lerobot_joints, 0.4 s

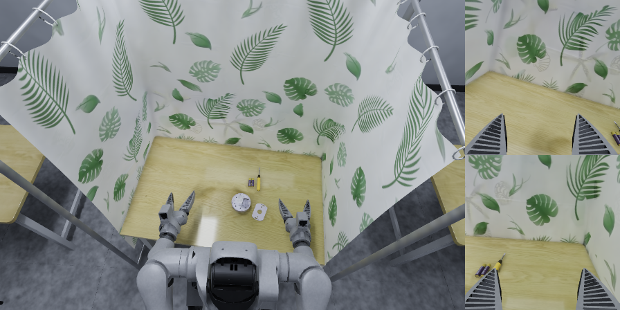R joints -143 4 9 -166 4 -25 6, 351 -268 164, 92 -2 -38, -1 -100 1, 119. L joints 140 -12 -14 -167 -18 31 -14, 361 246 174, 93 -8 -35, 1 -97 25, 99. Camera -173 9 1381, 53 1 -85, 4 -100 1
{"right_j1.pos": -143.4, "right_j2.pos": 4.0, "right_j3.pos": 9.1, "right_j4.pos": -166.1, "right_j5.pos": 4.3, "right_j6.pos": -24.9, "right_j7.pos": 6.2, "right_grip.pos": 99, "left_j1.pos": 139.6, "left_j2.pos": -12.1, "left_j3.pos": -13.7, "left_j4.pos": -166.7, "left_j5.pos": -18.2, "left_j6.pos": 31.0, "left_j7.pos": -13.5, "left_grip.pos": 83}

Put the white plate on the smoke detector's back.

{"right_j1.pos": -143.4, "right_j2.pos": 4.0, "right_j3.pos": 9.1, "right_j4.pos": -166.1, "right_j5.pos": 4.3, "right_j6.pos": -24.9, "right_j7.pos": 6.2, "right_grip.pos": 99, "left_j1.pos": 131.4, "left_j2.pos": 7.4, "left_j3.pos": -19.2, "left_j4.pos": -161.0, "left_j5.pos": -18.2, "left_j6.pos": 35.5, "left_j7.pos": -24.5, "left_grip.pos": 85}
